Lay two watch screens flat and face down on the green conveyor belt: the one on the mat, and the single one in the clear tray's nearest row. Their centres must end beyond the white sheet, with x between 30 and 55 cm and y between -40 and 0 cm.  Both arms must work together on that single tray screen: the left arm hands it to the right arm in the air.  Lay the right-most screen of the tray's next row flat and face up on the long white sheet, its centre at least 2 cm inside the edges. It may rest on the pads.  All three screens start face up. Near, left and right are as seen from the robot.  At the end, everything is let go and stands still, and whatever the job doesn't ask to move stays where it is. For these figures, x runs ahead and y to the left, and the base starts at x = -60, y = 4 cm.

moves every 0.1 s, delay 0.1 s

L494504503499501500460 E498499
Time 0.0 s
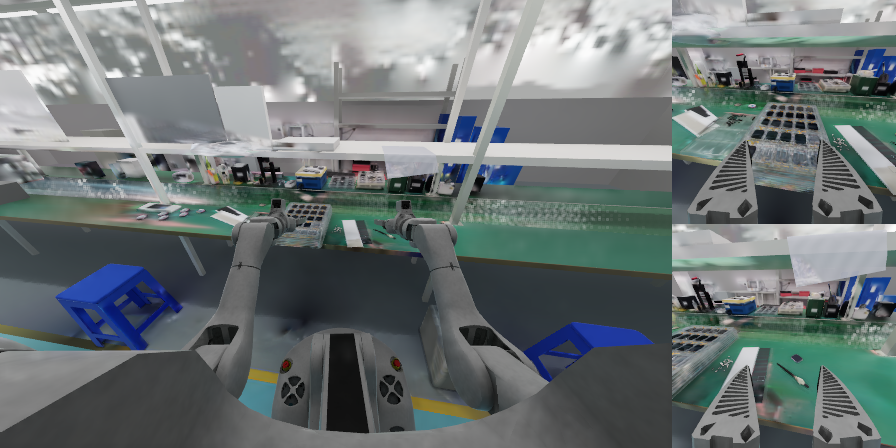C531 R562611442500541591600501500119e553591285 L448609442499543590600496503119e439590286 E500530

L488508507498502500460
L480511512498503500460
L476513516497504501471
L472514517497503501480
L472512518497503501500
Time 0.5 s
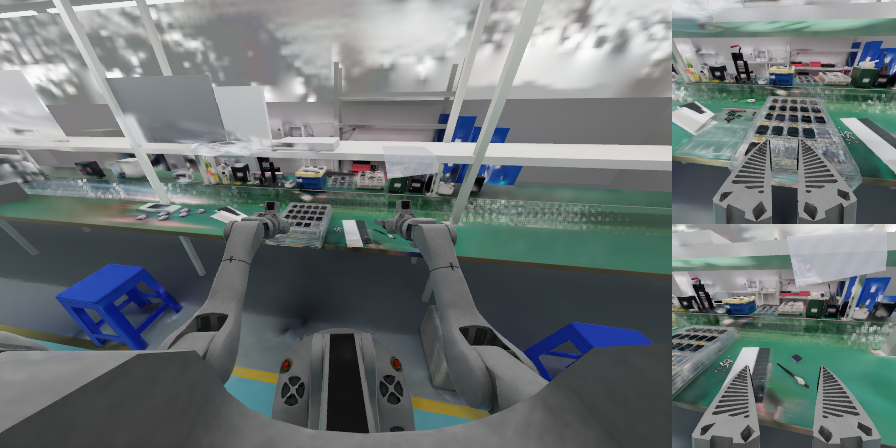C531 R562611442500541591600501500119e553591285 L440616446503547588600496498046e432586289 E500530

L475512516497504500500
L484504510
L486502508499501500500
L488505509499502500500
L488504509
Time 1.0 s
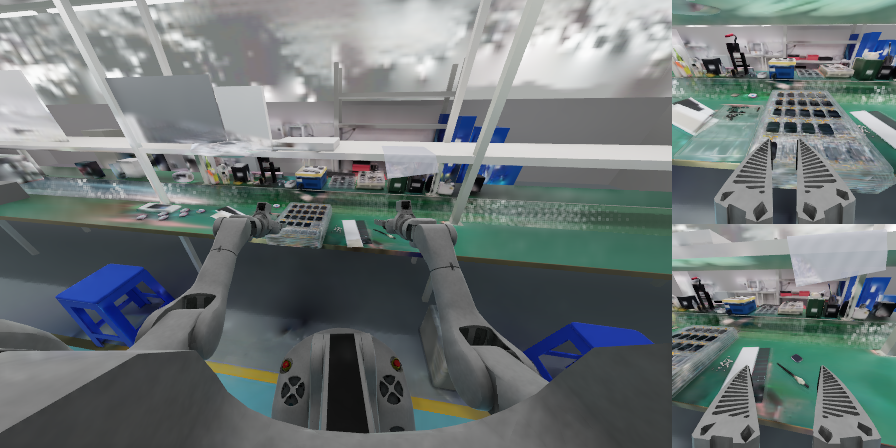C531 R562611442500541591600501500119e553591285 L430623452507552585600497493044e425579296 E500530

L491502508499502500500
L494502506
L494500506
L497501504500501500500
L498500504
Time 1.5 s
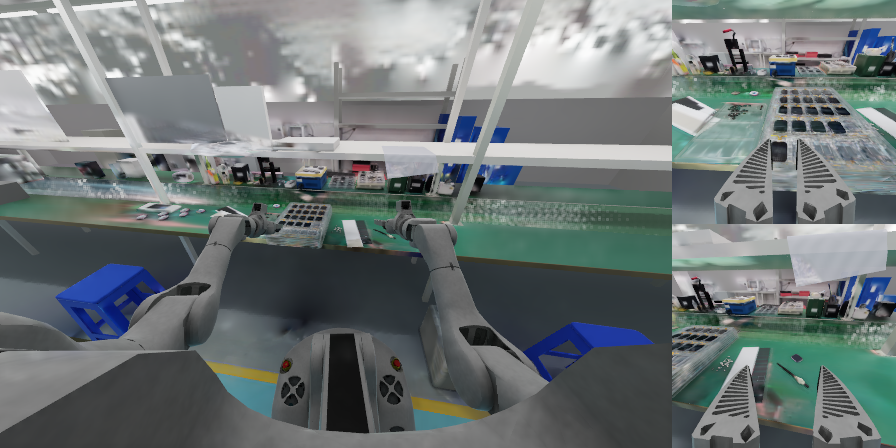C531 R562611442500541591600501500119e553591285 L425625454509553584600497492044e422574299 E500530

L497500504499501500500
L497500504
L497499504
L499498503
L501498501
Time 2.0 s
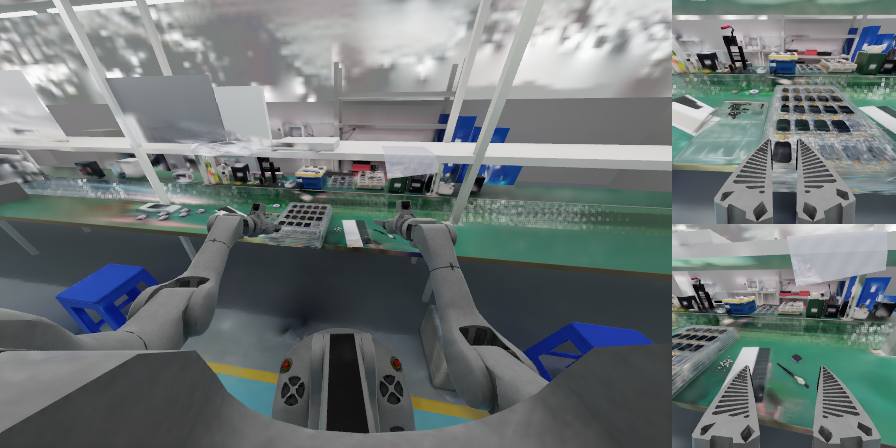C531 R562611442500541591600501500119e553591285 L424626455509554584600497491044e421572301 E500530

L501498501
L501498501
hold
L501498500
hold
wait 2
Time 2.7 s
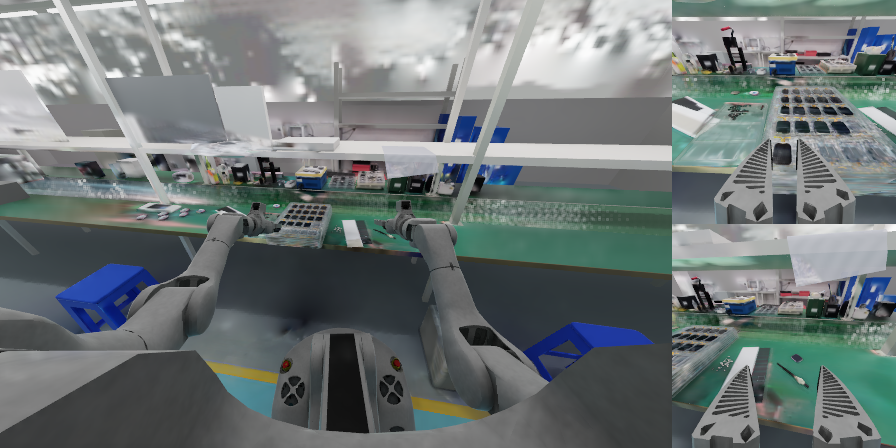C531 R562611442500541591600501500119e553591285 L424625456509554584600497491044e421572301 E500530

hold
L500503502
L501504504
L501501505
L501500505
L501501505500501500500
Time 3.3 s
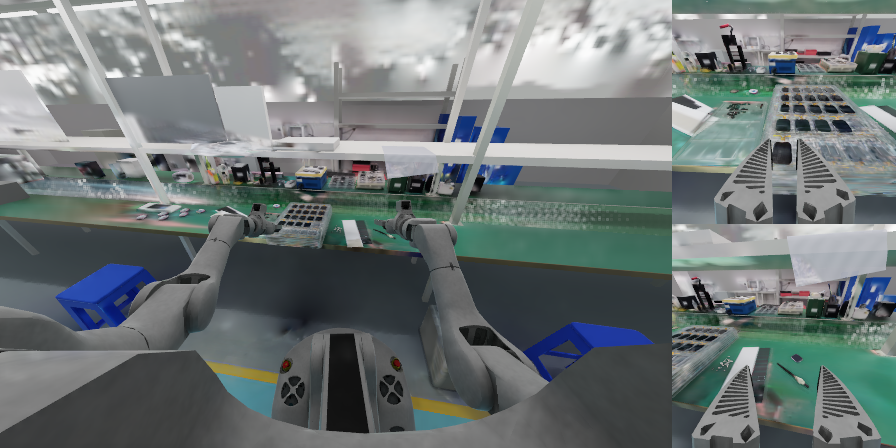C531 R562611442500541591600501500119e553591285 L424628457510554583600497491044e421570302 E500530

L501501505
L499501504
L498503503
L499502502
L500501502
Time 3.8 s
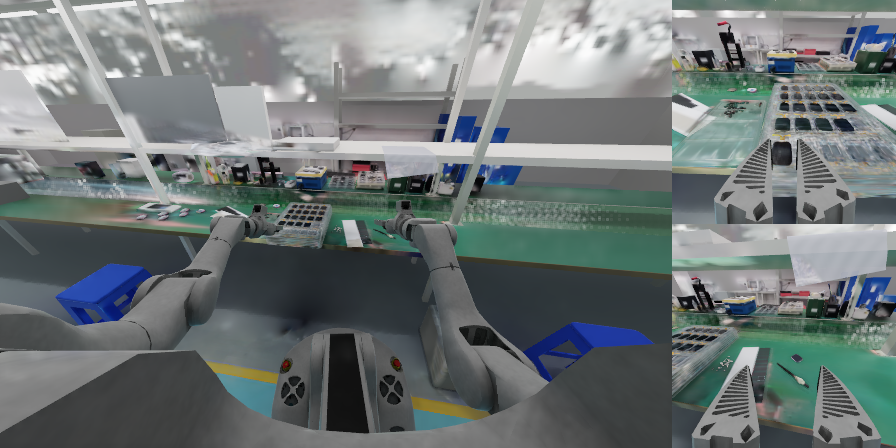C531 R562611442500541591600501500119e553591285 L424630458510555583599496490044e421569304 E500530

L500500501
L500500501
L500500501
L500502501
hold
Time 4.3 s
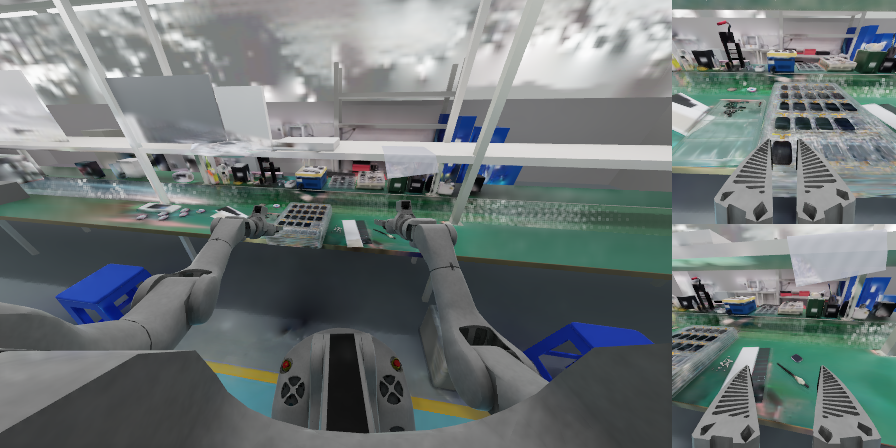C531 R562611442500541591600501500119e553591285 L424631458511554583599496490044e421569304 E500530

L499501501
L500500500
hold
hold
L499502499
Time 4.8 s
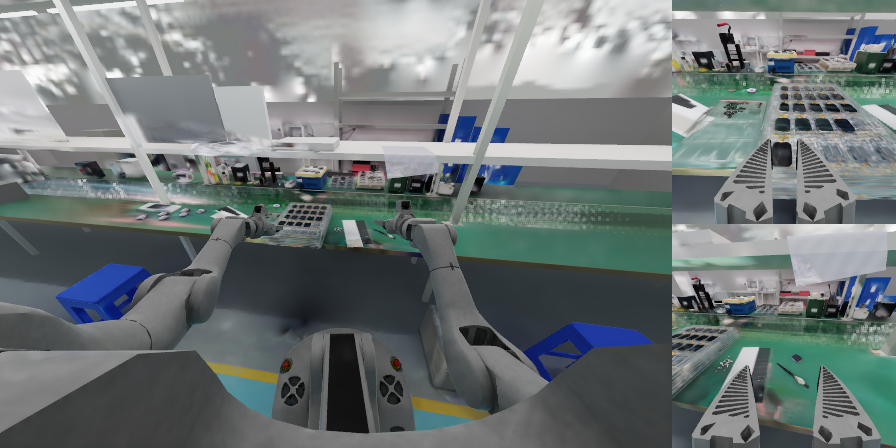C531 R562611442500541591600501500119e553591285 L424630458511554584599496490044e421569304 E500530

hold
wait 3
L500501500500500499495
L500501500500500499495
L500501500500500500490
L499501500500500500490
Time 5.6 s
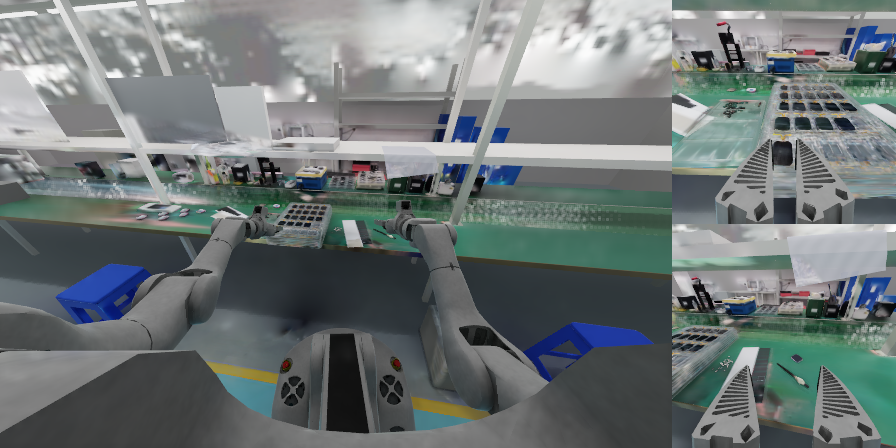C531 R562611442500541591600501500119e553591285 L424631458510554584599497490036e421569304 E500530

L501501500500500499490
L502501500500500499490
L502501500500500499495
L502501500500500499495
L501501499500500499495
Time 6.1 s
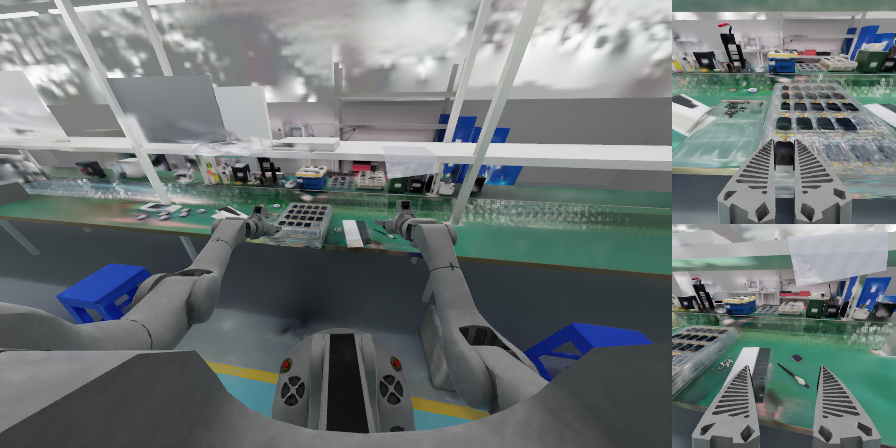C531 R562611442500541591600501500119e553591285 L424631459510554584599497490033e421569304 E500530

L501501499500500499505
R495499500500500504460 L501493499
R490499500500499507460 L501484500
R485499499499499510460 L508478500500500495500
R484498499499499511476 L513476500500500490500
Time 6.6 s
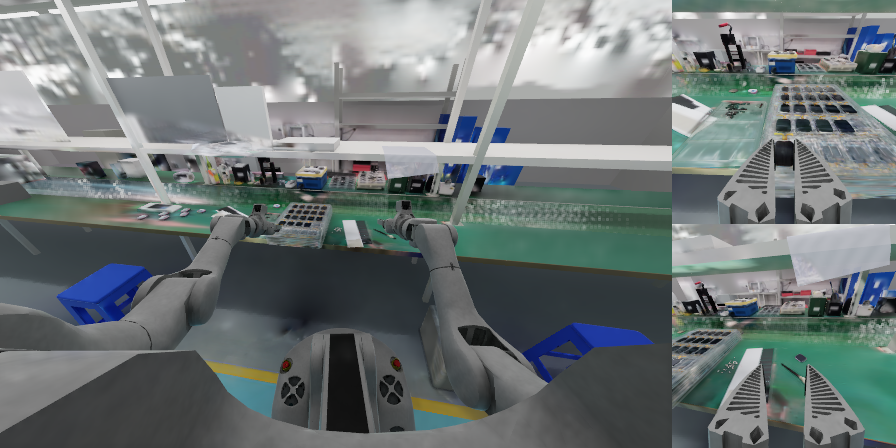C531 R560611442497541591600507500069e552590286 L425627458511554583599495490033e421569304 E500530

R478496500499499514486 L519480498499499485500
R476496500499499517500 L523482499499499482500
R472497499499498519500 L527483500500499481500
R471498499498498519500 L527484499500499481500
R470498499498498519500 L528487498499499481500
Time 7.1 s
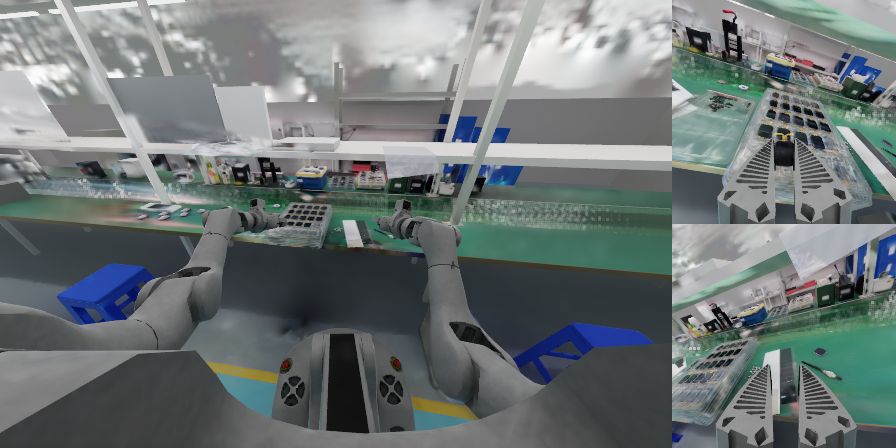C531 R548609442482540590593537502049e546588288 L436619457525550583593464493033e423571303 E500530

R469496499498498519500e494496503 L527488498499499481500
R470497499498499519500e496497502 L527487499500499480500
R476499499498499518500 L527488499500499480500
R474498499499499519500 L528489499499500481500
R472496500499499519500 L528489499499500481500
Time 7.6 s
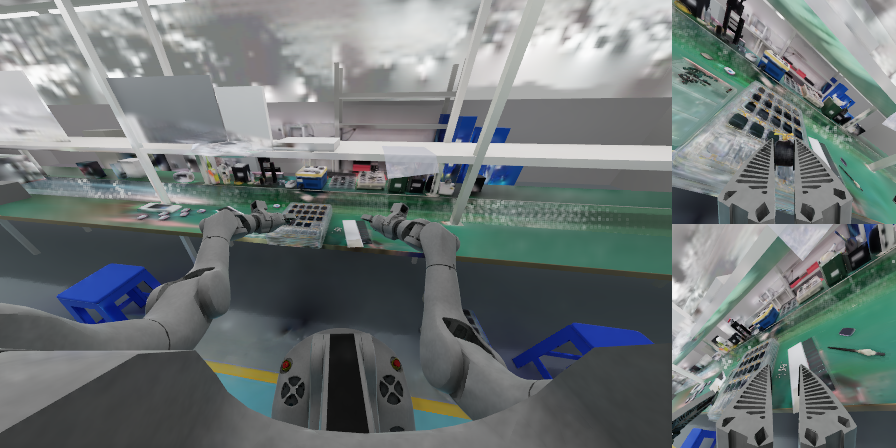C531 R535608441469535588577564502049e542585289 L447616455538541583577437496033e427573303 E500530

R471496500499498519500e497498501 L527488499500499480500
R471494500499498519500e501500500 L527489498500499480500
R477499500498499518500 L528490498499499481500
R476500500498499518500 L528492498498499481500
R471496501499499519500 L528491498499499480500
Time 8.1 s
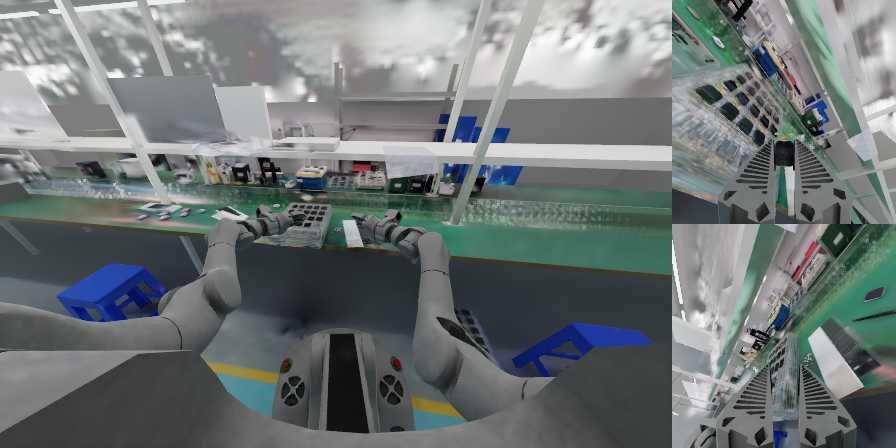C531 R520607440455524586549587501049e539584290 L462611454549526583548412499033e433576302 E500530

R471494501499499519500e501501499 L528489498499499480500
R471495502499499519500e505503499 L528489498499499481500
R476504501498499517500 L529490498499499481500
R472503501498498518500 L531490499499498480500
R473497504499499518500 L529491499500498482500
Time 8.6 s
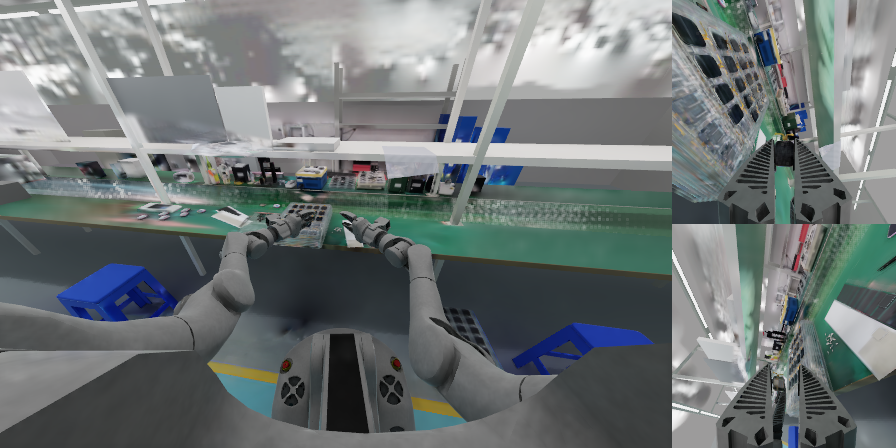C531 R507605441448511585520598500049e539583291 L475608453553511584518402501033e439579301 E500530

R482496504499500511500e504501502 L519494499500499489500
R488497507499500506500e509502503 L514496500500499494500
R494505509499500503500 L513496501500499496500
R492501510 L513497501500499497500e503501499
R490495509501499502500 L509497502500499497500e500501499
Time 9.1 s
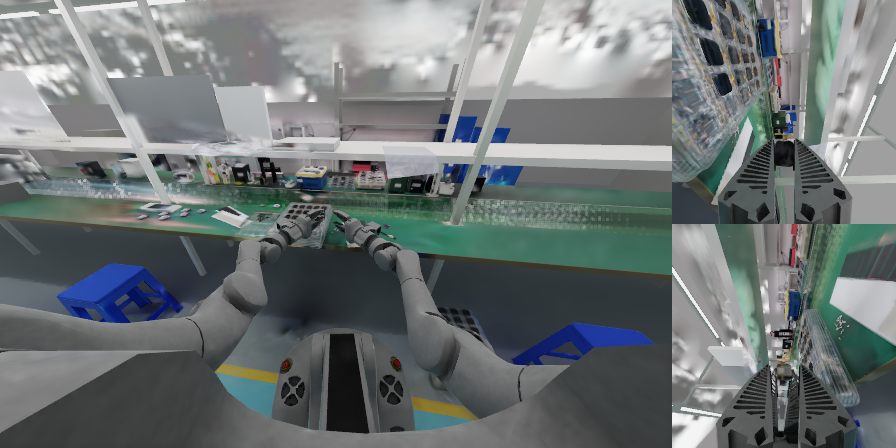C531 R499605444447504584504600498049e540581294 L487604452554501584501400501033e445581300 E500530

R492496507 L504503501
R494498505500500501500e507500503 L502500501500499499500
R494498504e507502502 L503498501500499498500
R500504505500500501500 L503498502
R498501505 L503498502
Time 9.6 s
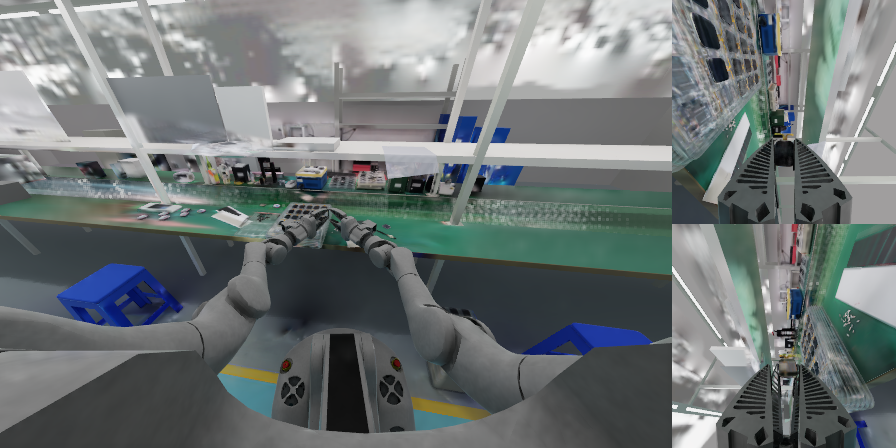C531 R496604447446502584501600499049e541580296 L490605452554501584499400502033e446581300 E500530

R495497505 L503498502500499498500
R496497503 L501498502e496500500
R497498501 L498498502
R497499500e503503498 L494502501
R497499500e504503498 L496500501
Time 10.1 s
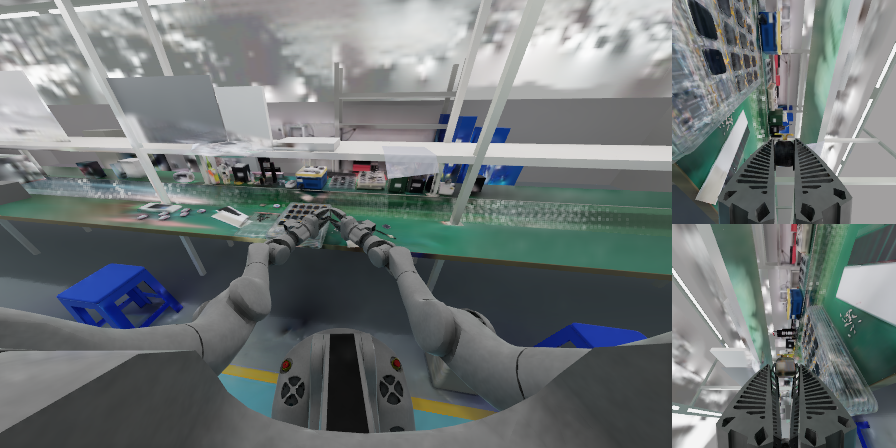C531 R494604448446501584501600499049e542579298 L492605452553500585496400502033e446581300 E500530

L498499501
L499499501
L499498501
L498498501
L498499501
hold
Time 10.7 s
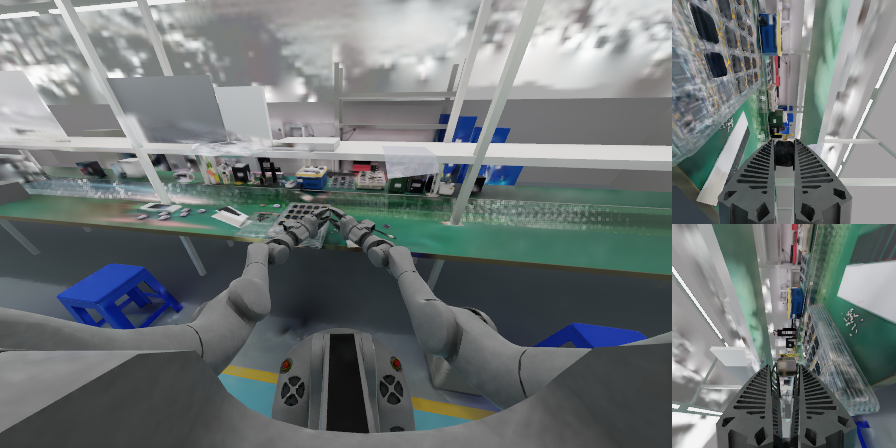C531 R494604448446501584501600499049e543579298 L491605452553500585497400502033e446581300 E500530

hold
hold
hold
R500500500499500501495
R500500499499500501495
R500499499500500500490
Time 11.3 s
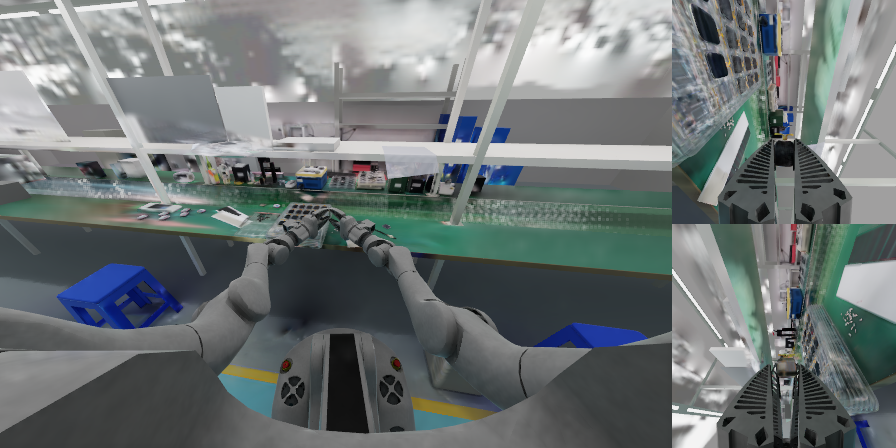C531 R494604448446502584501600498045e543579298 L491605452553500585497400502033e446581300 E500530

R500500499500500500490
R500500500500500501490
R500499500500500501490 L500502500500500501505
R500499500500500500490
R499499500500500500495
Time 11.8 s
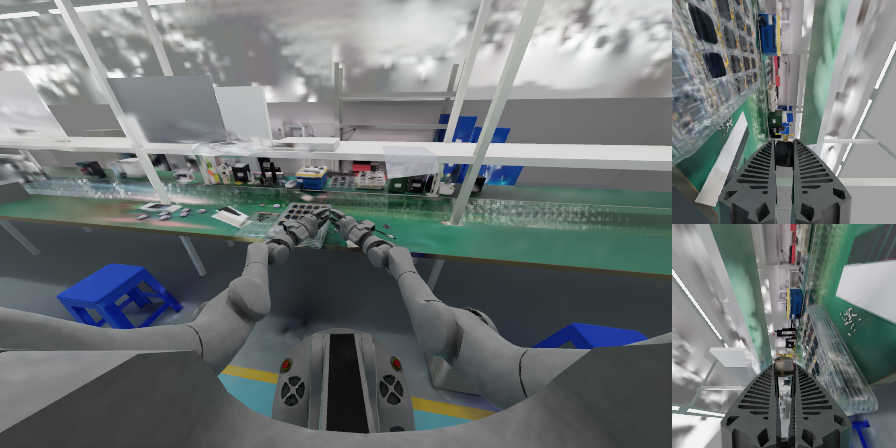C531 R494604448446501584500600498034e543579298 L491604452553500585496400502031e446581300 E500530

R499499500500500500495
R500499500500500500495
R500499500500500500505
L500502499 B505500498
L501502499 B510501497
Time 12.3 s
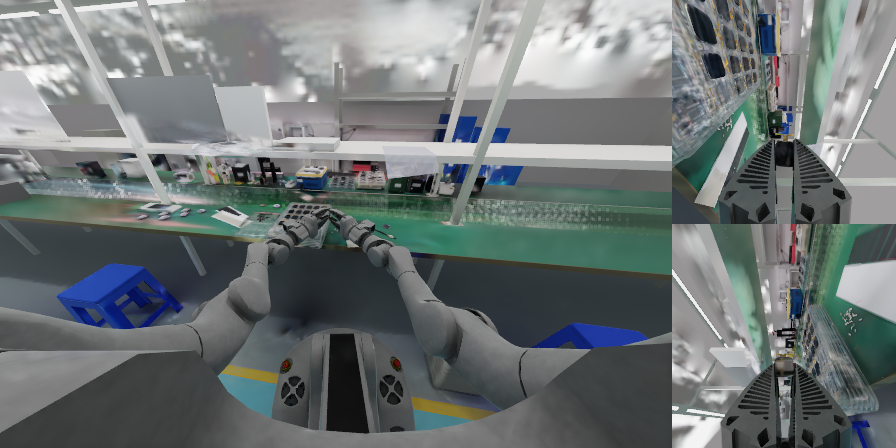C531 R494604448446501584500600498034e543579298 L491604453553499585496400501031e446581300 E500530

L501503499 B515501496
L501503499 B519501495
L501503499 B521502494
L501503499 B522502494
L501503499 B522502494
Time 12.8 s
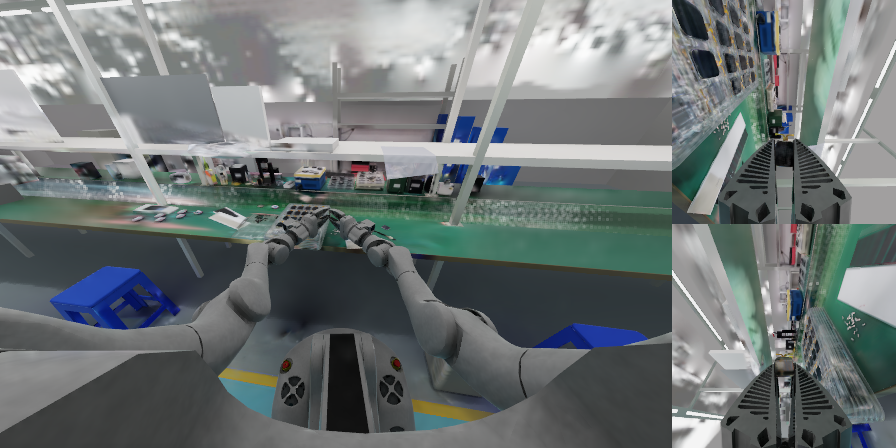C532 R492611447446501584500600499034e541587297 L489611452552499585497400501031e444589299 E500530

L501503499 B522503495
L501503500 B522503495
L501503500 B522503494
L500502499 B522503494
L500502500 B522503494
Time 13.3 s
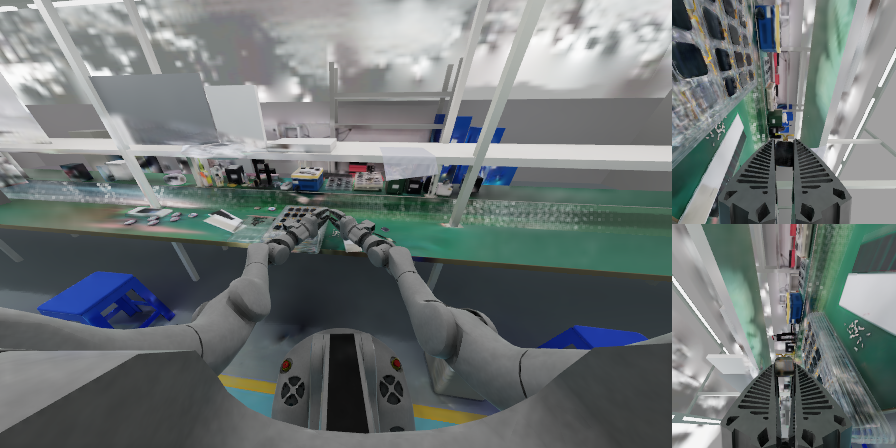C531 R492603449447502585500600498034e539579299 L489603454554500584497400502031e443580301 E500530

L500502500 B522503495
L500502500 B522504495
L500502500 B522504495
L500502500 B522504494
L500502500 B522504494
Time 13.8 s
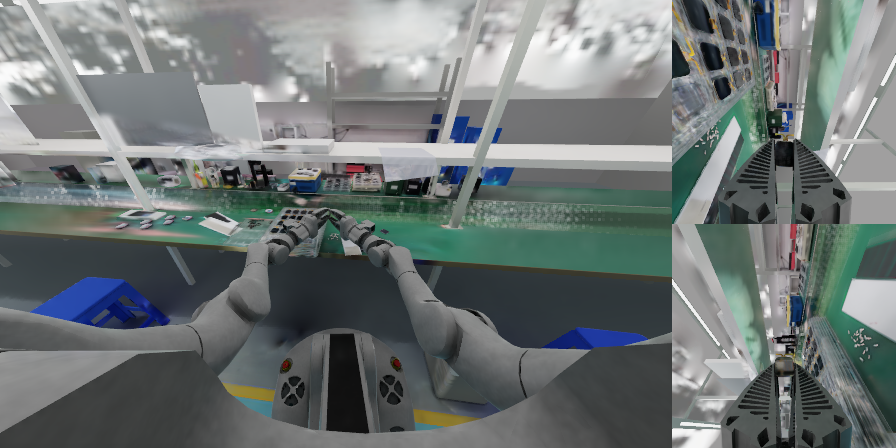C531 R499605446446502584500600498034e547581296 L495605451553499585496400502031e450583298 E500530

L500502500 B522503494
L500502500 B522503494
L500502500 B522503494
L500502500 B522503495
L500502500 B522504495
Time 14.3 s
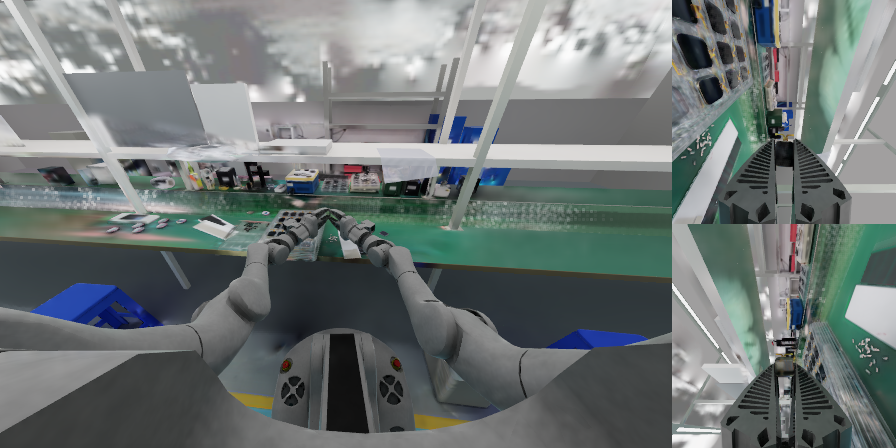C531 R496600450446502584500600498034e543575299 L492600454553499585496400502031e446577302 E500530

L500502500 B521504495
L500502500 B521504494
L500502500 B521503494
L500502500 B522503494
L500502500 B522503494
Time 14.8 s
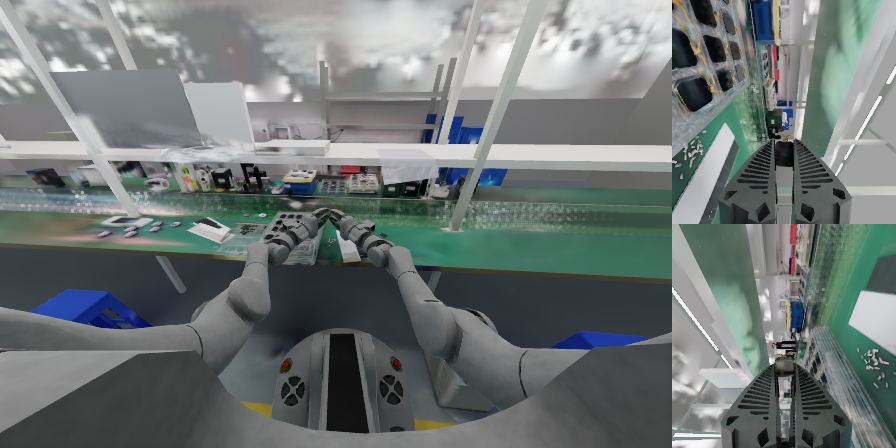C532 R491608447447502585500600498034e537584297 L488608452554499584496400502031e440585300 E500530

L500502500 B522503494
L500502500 B522503495
L500502500 B522503495
L500502500 B522503495
L500502500 B522503494
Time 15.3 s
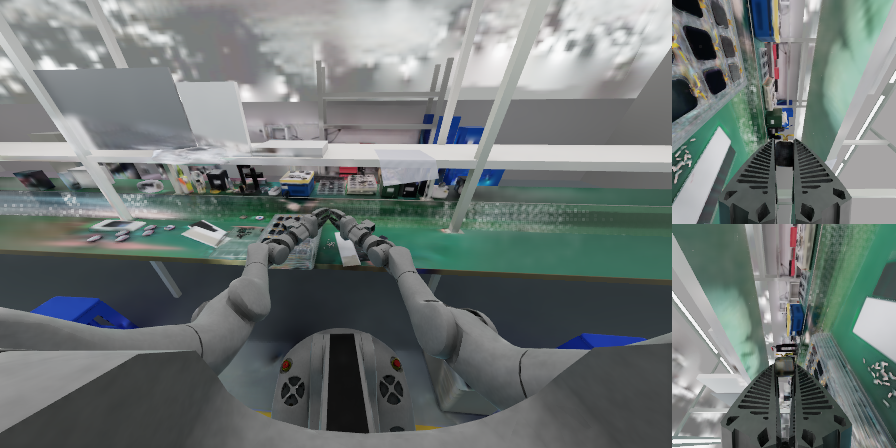C532 R493606446447502585500600498034e539582295 L490607451554499584496400502031e443584299 E500530

L500502500 B522503494
L500502500 B522503494
L500502500 B522503494
L500502500 B522503495
L500502500 B522503495
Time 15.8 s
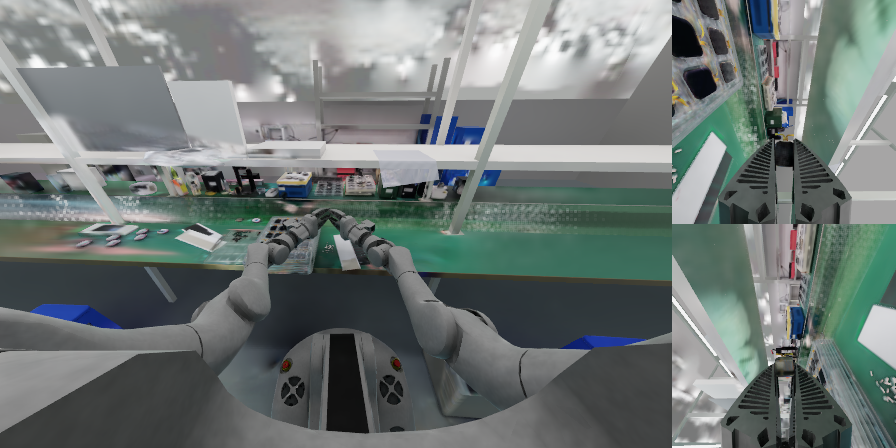C531 R493600444447502585500600498034e539576294 L489601449554499584496400502031e443578296 E500530

L500502500 B522503494
L500502500 B522502494
L500502500 B522502494
L500502500 B522502495
L500502500 B522502495
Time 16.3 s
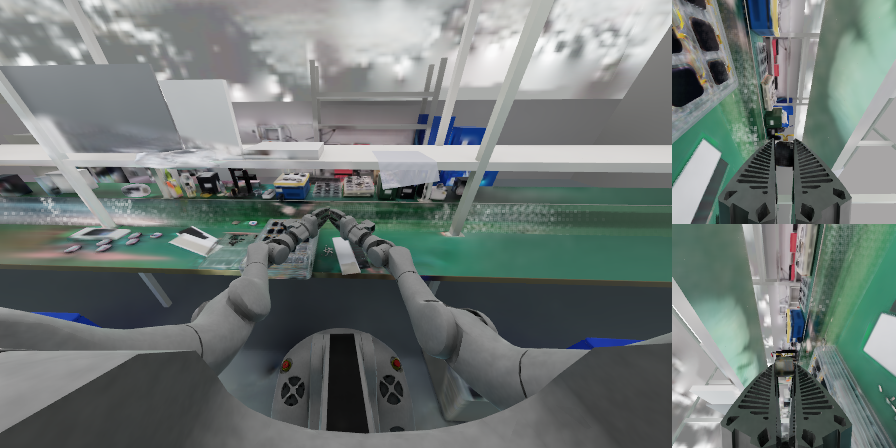C531 R490604447446502584500600498034e539579297 L487604452553499585496400502031e442581299 E500530

L500502500 B522502494
L500502500 B522501494
L500502500 B522501494
L500502500 B522501495
L500502500 B522501495
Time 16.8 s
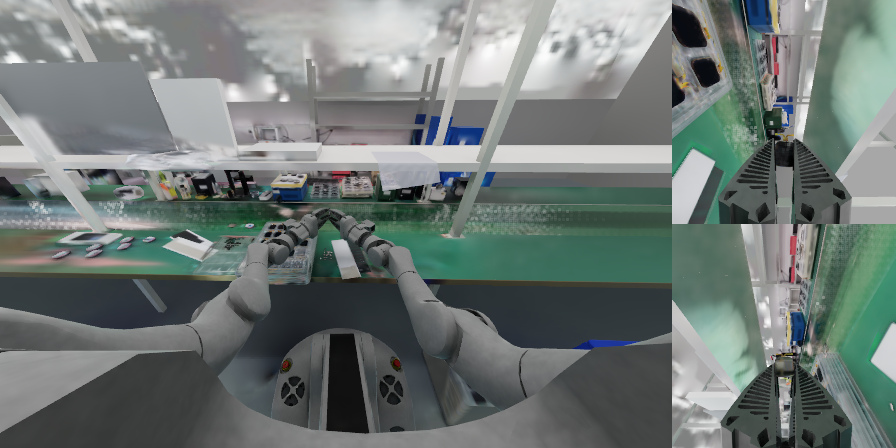C531 R493606448446502584500600498034e540582298 L490607453553499585496400502031e444584300 E500530

L500502500 B522500495
L500502500 B522500494
L500502500 B522500494
L500502500 B522500494
L500502500 B522500494
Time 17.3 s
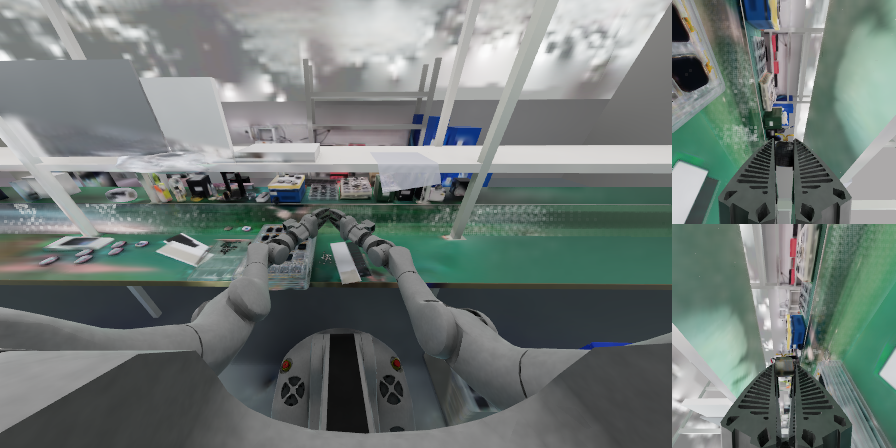C531 R492601451446502584500600498034e539577301 L488602456553499585496400502031e443579303 E500530

L500502500 B522499494
L500502500 B522499494
L500502500 B522499495
L500502499 B523499495
L500502500 B523500495
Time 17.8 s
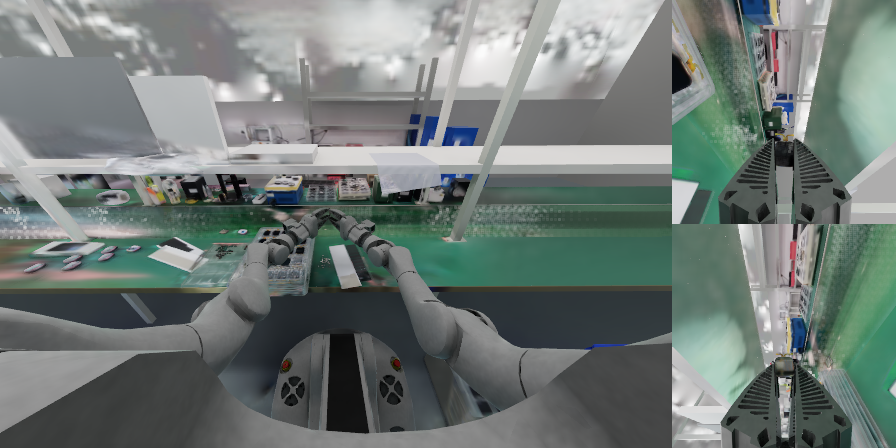C531 R492606445447501585500600499034e538581295 L488606450554499584497400501031e441583298 E500530

L500503500 B523500494
L500503500 B523500494
L500503500 B522499494
L500503500 B522499494
L500502500 B522499494
